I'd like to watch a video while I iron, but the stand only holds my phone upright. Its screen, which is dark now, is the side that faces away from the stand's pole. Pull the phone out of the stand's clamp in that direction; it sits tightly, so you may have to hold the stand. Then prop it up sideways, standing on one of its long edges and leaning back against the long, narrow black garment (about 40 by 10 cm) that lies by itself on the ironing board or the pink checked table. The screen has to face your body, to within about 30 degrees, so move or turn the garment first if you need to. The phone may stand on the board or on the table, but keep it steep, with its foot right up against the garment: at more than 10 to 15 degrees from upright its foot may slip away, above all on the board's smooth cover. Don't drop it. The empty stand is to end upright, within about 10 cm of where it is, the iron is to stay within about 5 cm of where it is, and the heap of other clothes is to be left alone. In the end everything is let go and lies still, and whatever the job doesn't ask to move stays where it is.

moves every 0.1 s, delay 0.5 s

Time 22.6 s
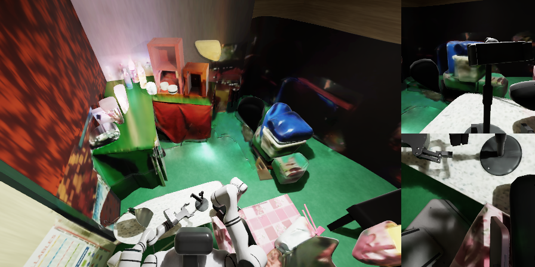C545 R537788343485597482568523569011e520675329 L481804365572528564566503425064e401750275

R503500502
R503500502
R502500502
hold
hold
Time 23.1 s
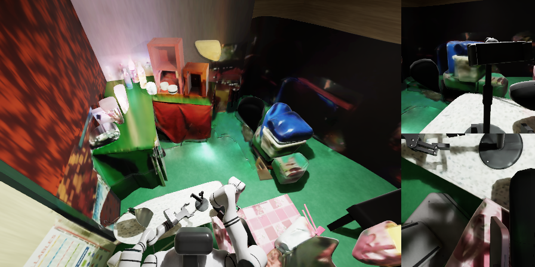C545 R539789342489597479568523569011e519677329 L481804365572528564566503425064e401750275

hold
hold
R502511499
R504521498
R505526498
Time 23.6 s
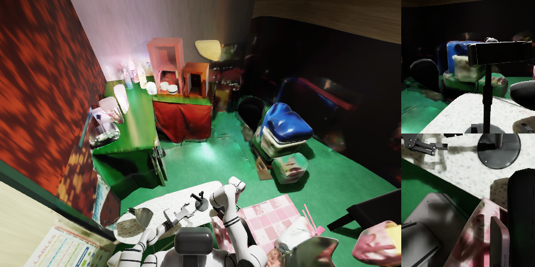C545 R539789343489597479569522569011e519678329 L481804365572528564566503425064e401750275

R505523500
R504519501
R502514500
R502510502
R503508504
R503506504
R503504502
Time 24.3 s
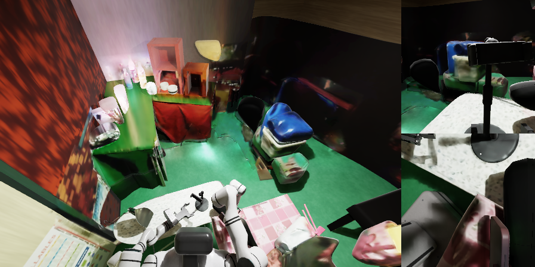C545 R542798343490597480569522569011e522684331 L481804365572528564566503425064e401750275

R502502502
R503501503
R503501503
R503501503
R502500502
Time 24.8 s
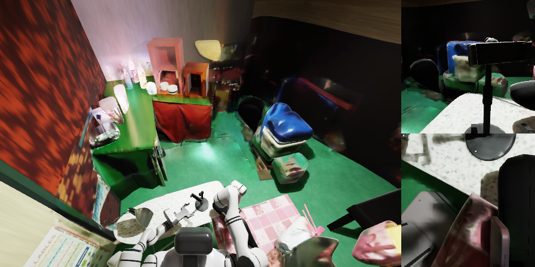C545 R544803344490597480569522569011e524688333 L481804365572528564566503425064e401750275

hold
hold
hold
hold
hold
